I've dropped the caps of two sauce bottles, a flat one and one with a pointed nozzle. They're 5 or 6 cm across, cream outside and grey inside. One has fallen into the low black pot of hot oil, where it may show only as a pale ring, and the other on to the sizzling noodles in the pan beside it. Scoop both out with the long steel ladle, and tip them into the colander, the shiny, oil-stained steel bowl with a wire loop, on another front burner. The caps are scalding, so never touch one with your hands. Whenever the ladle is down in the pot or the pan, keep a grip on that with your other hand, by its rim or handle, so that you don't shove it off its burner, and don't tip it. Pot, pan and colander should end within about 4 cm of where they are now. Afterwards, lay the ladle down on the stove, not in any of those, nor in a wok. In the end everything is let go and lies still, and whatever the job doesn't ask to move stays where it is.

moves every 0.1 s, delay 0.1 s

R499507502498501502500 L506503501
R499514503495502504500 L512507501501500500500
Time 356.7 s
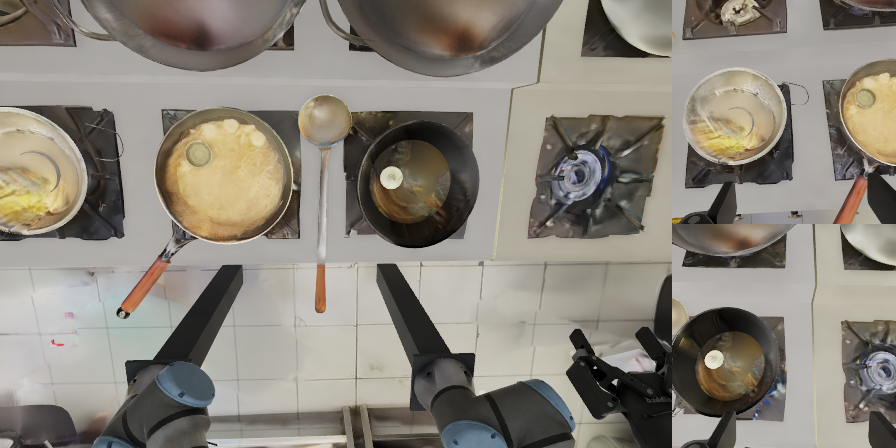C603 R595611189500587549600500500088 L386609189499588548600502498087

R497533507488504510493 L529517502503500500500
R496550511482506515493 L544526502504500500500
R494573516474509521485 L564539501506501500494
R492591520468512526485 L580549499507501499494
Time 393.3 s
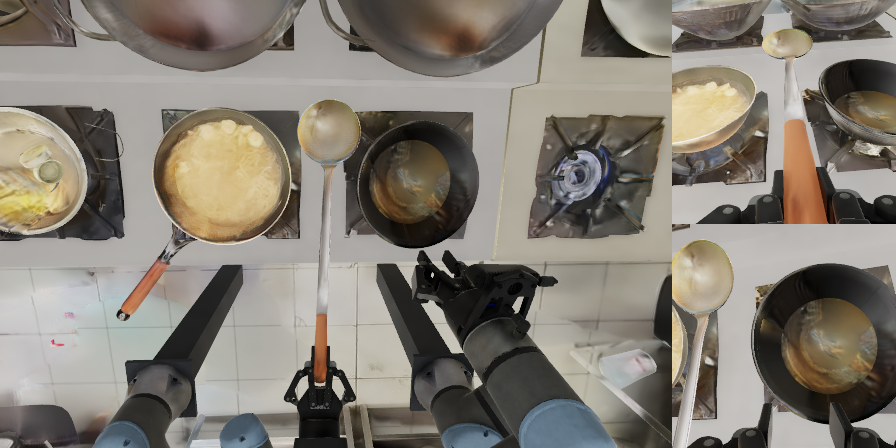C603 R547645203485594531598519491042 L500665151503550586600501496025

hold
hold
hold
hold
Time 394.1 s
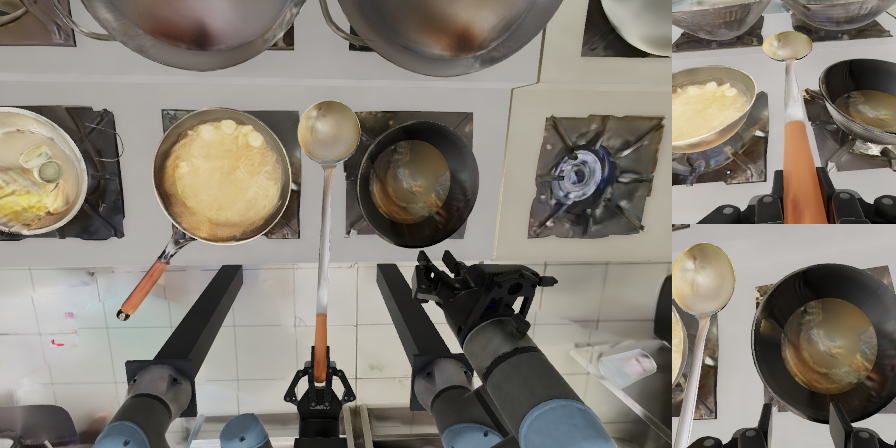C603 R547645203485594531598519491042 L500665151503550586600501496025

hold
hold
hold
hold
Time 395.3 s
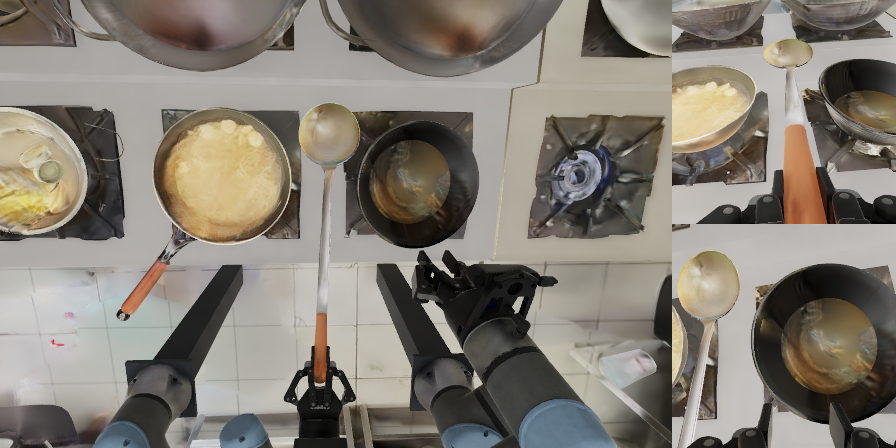C603 R547645203485594531598519491042 L500664151503550586600501496025

hold
hold
hold
hold
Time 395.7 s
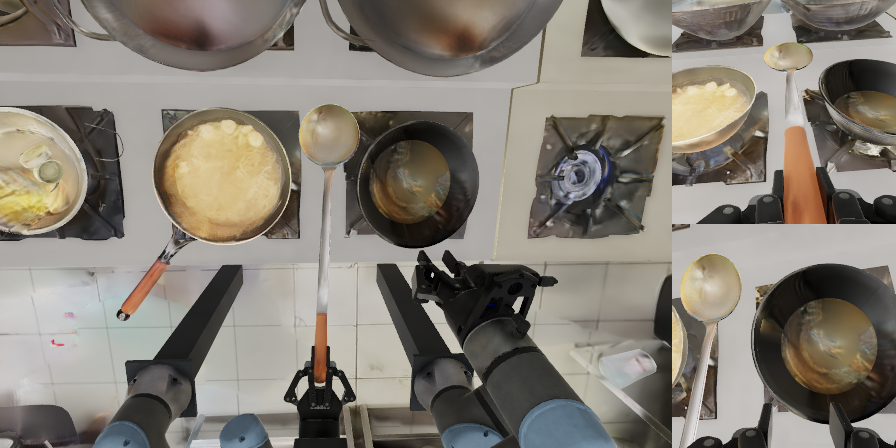C603 R547645203485594531598519491042 L500664151503550586600501496025

hold
hold
hold
hold
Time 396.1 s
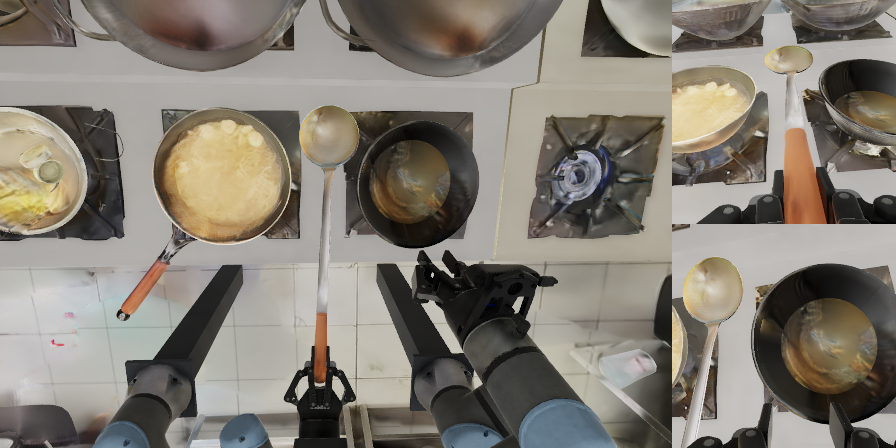C603 R547645203485594531598519491042 L500664151503550586600501496025

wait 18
L500505501
L500510501502500500490
L500524503504500500490
L499537504507500500490
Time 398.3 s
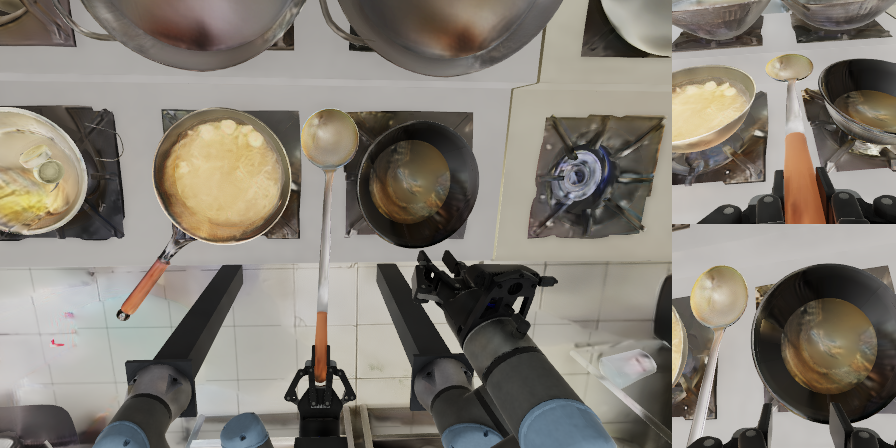C603 R547645203485594531598519491042 L501665151503550587600501496025

L499554506510501499490
L499566507512501499490
L498574507512501499490
L497577506512501499490
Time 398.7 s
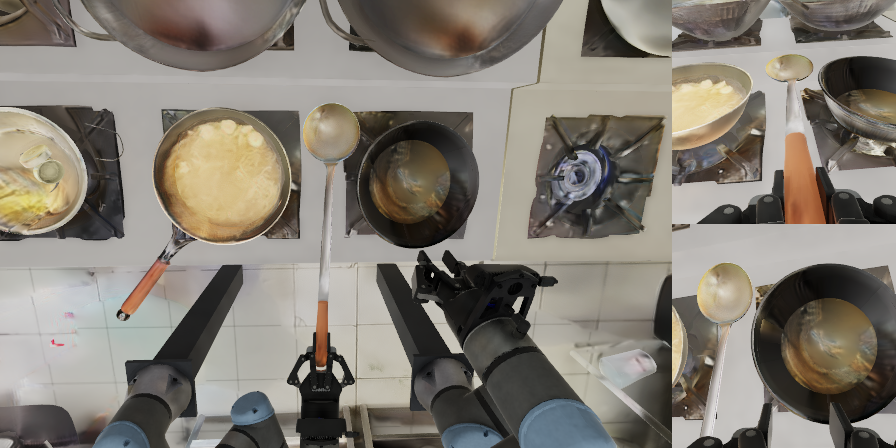C603 R547645203485594531598519491042 L501677152504544590600501495025

L496576504509500500490
L496573503507500500490
L497569501504500500490
L498566501
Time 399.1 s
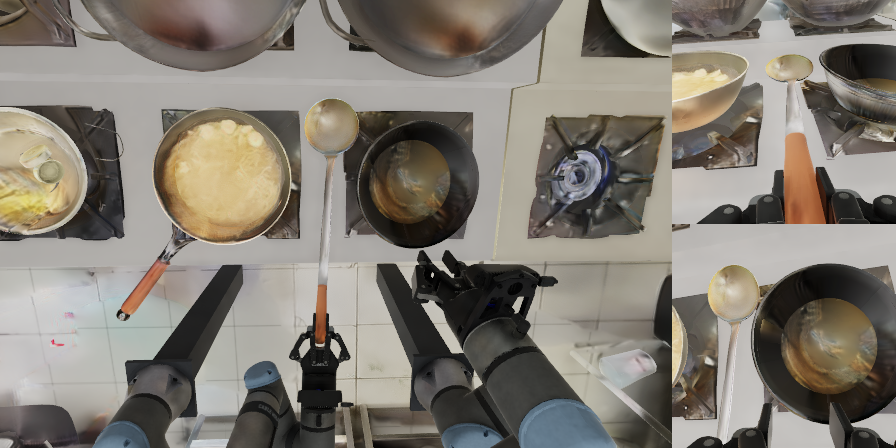C603 R547645203485594531598519491042 L501697154505536593600501495025

L499562500
L499559500
L499554499
L499549499
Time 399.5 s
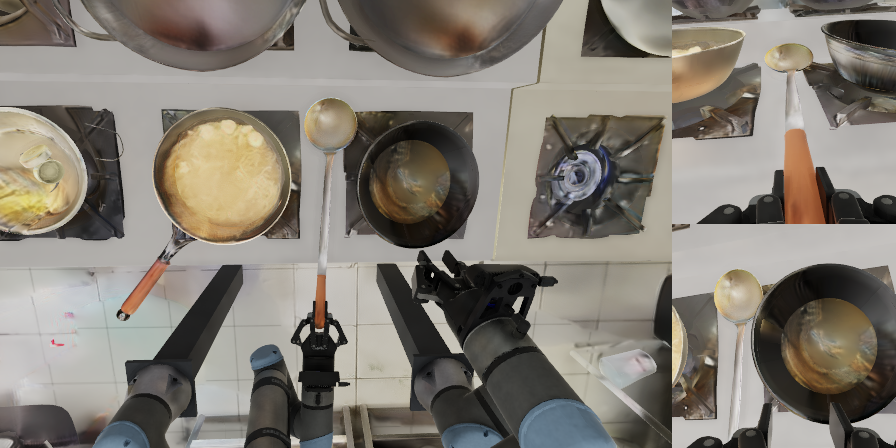C603 R547645203485594531598519491042 L501710154505535594600501495025

L499541499
L500533500
L500524500
L500517500
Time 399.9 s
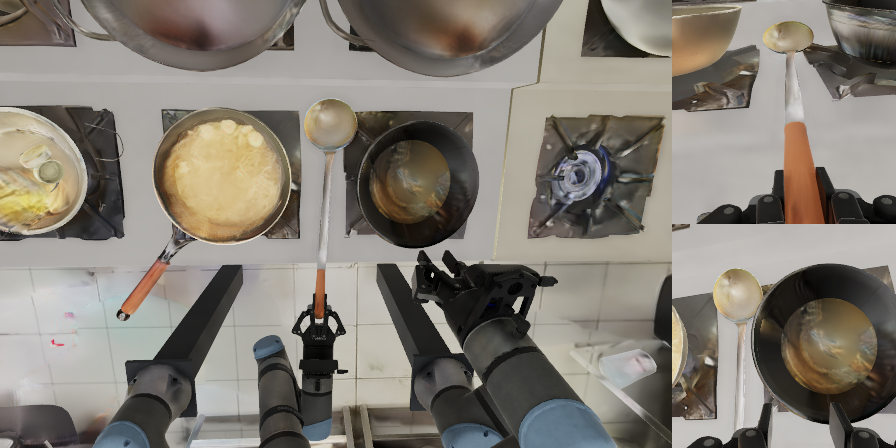C603 R547645203485594531598519491042 L500721154505535594600501495025

L500511500
L500507500
L500504500
L500503500
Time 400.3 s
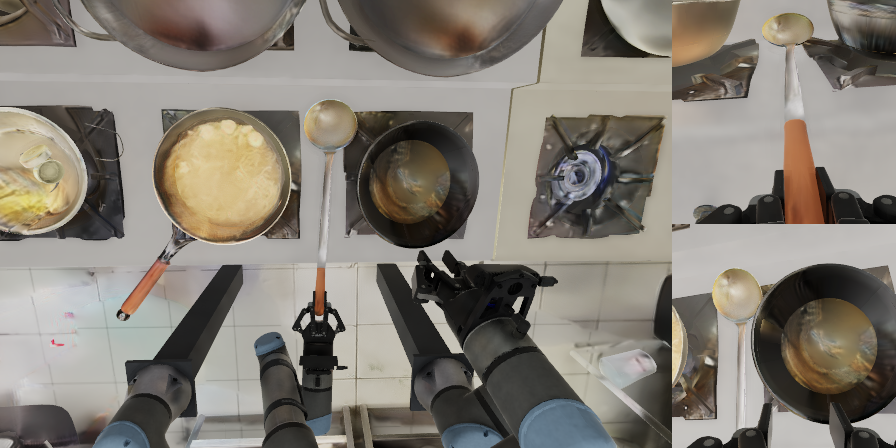C603 R547645203485594531598519491042 L501724154505535594600500495025

hold
hold
hold
hold
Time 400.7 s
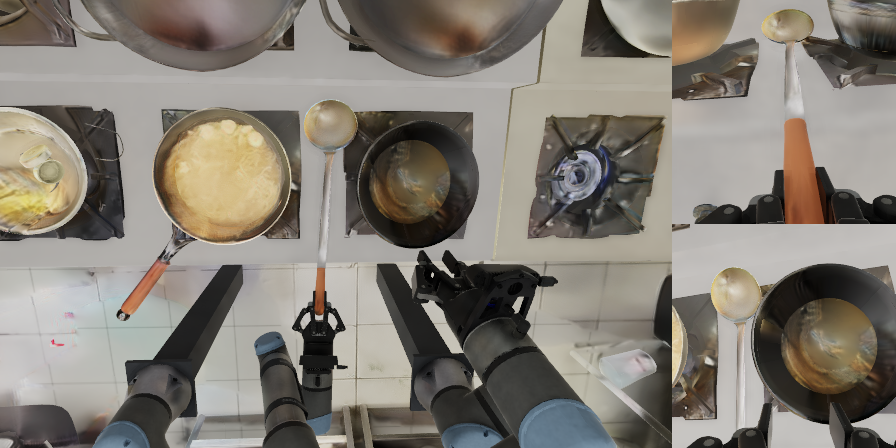C603 R547645203485594531598519491042 L501724154505535594600500495025

L500501500500500500531
L500501500500500500531
L500501500500500500531
L500501500500500500531
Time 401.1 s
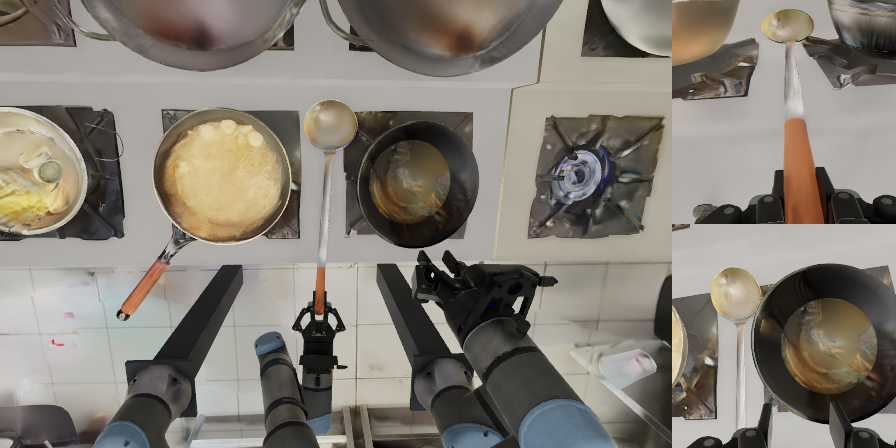C603 R547645203485594531598519491042 L501724154505535594600500495028

L500500500500500500523
L500500500500500500509
hold
hold
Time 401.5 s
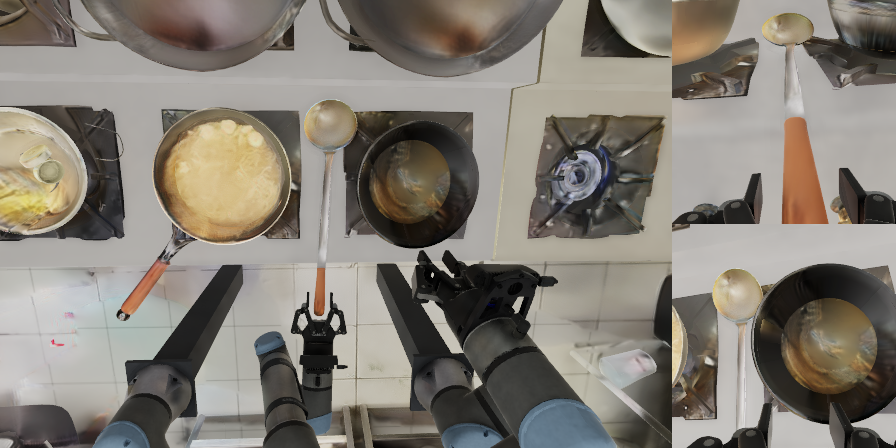C603 R547645203485594531598519491042 L501724154505535594600500495056

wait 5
L500497497
L500494495
L499483487
L499473479
L499455473496500500500
L499441469492500500500
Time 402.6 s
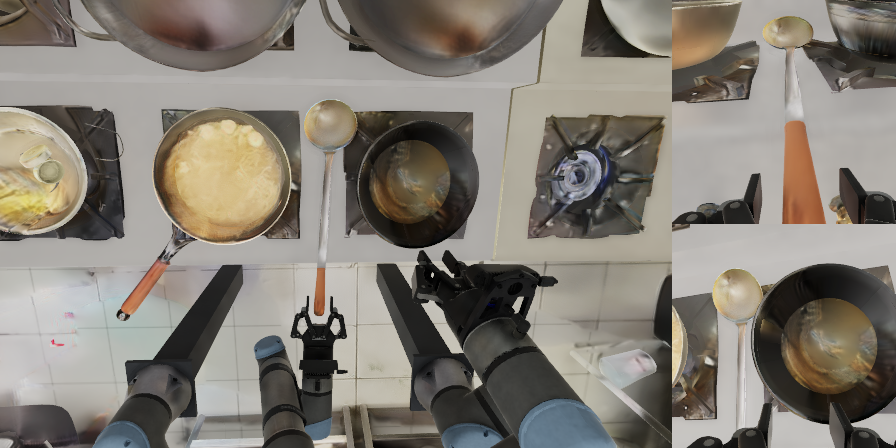C603 R547645203485594531598519491042 L500721151505535594600500495056

L499434471490500500500
L498433473488500500500
L497444478489500500500
L496455483491500500500
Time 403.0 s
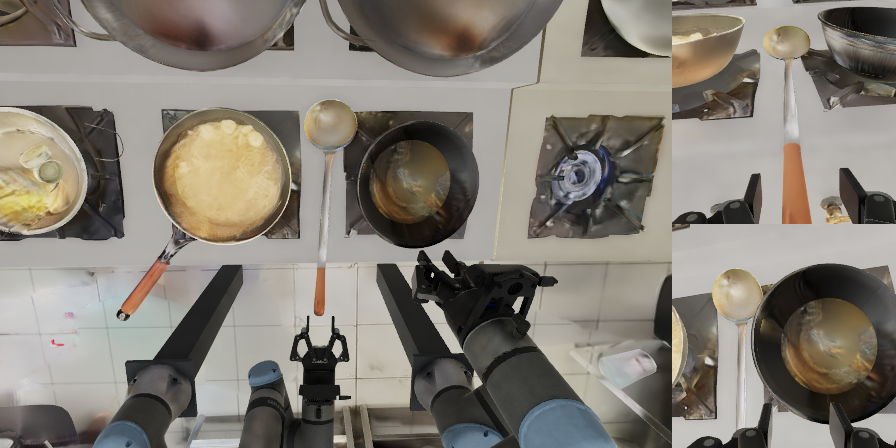C603 R547645203485594531598519491042 L501706145505542591600500495056

L497471488494500500500
L497483493496500500500
L498491496
L499496498
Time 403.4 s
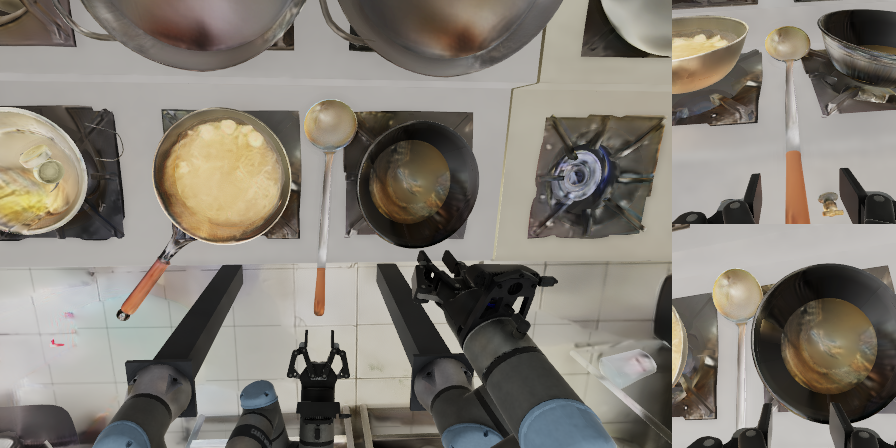C603 R547645203485594531598519491042 L500698142504547588600500495056

L500498499
hold
hold
hold
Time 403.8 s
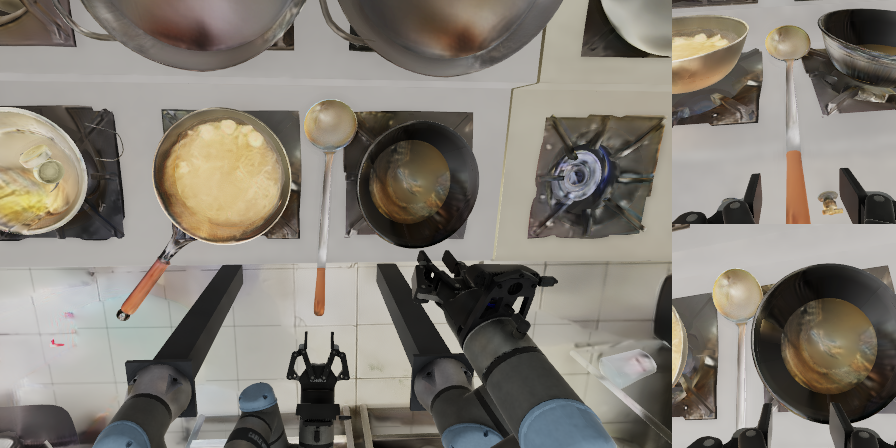C603 R547645203485594531598519491042 L500697141504548588600500495056

hold
hold
hold
hold
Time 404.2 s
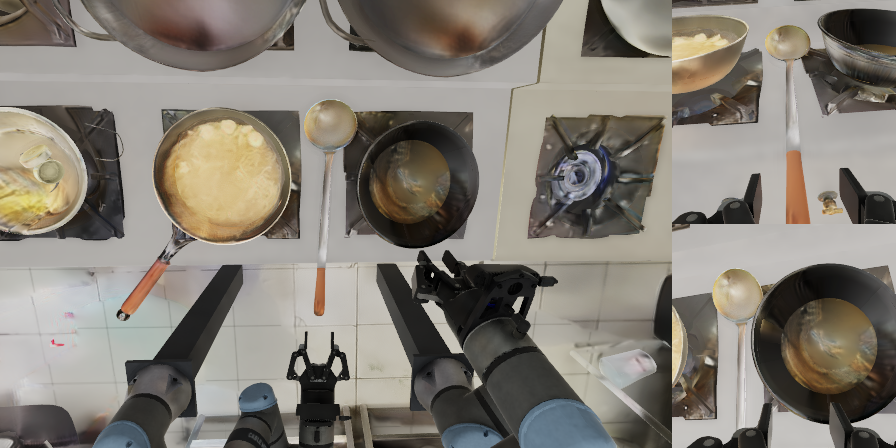C603 R547645203485594531598519491042 L500697141504548588600500495056

hold
hold
hold
hold
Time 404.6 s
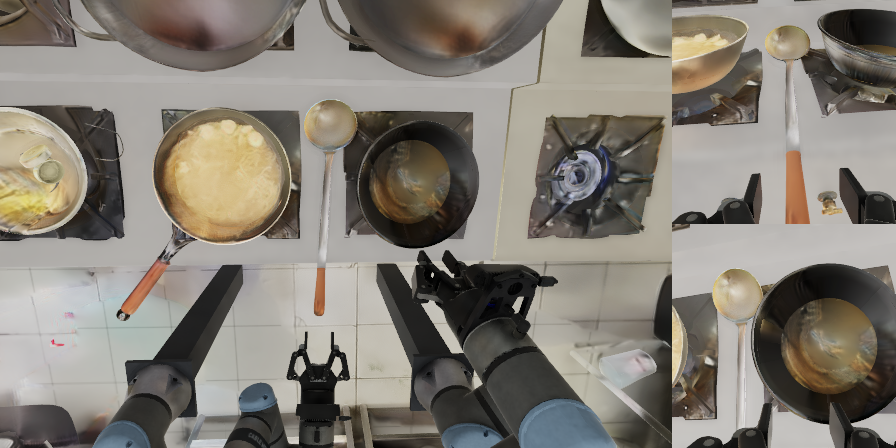C603 R547645203485594531598519491042 L500697141505548588600500495056

hold
hold
hold
hold
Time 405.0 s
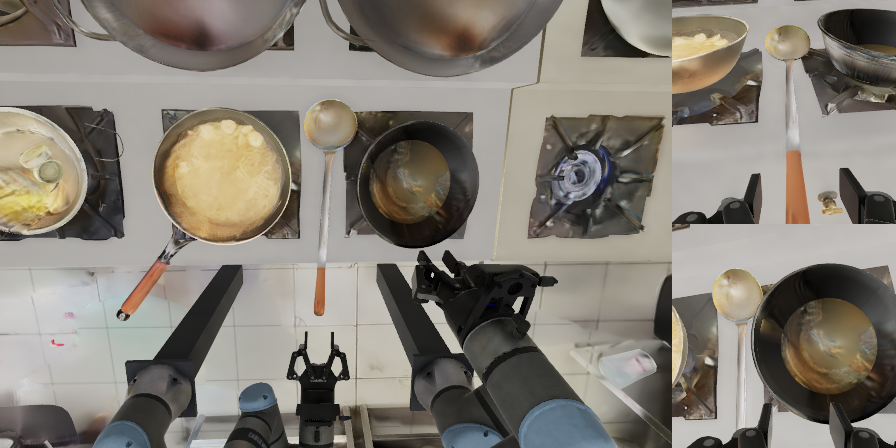C603 R547645203485594531598519491042 L500697141505548588600500495056

done
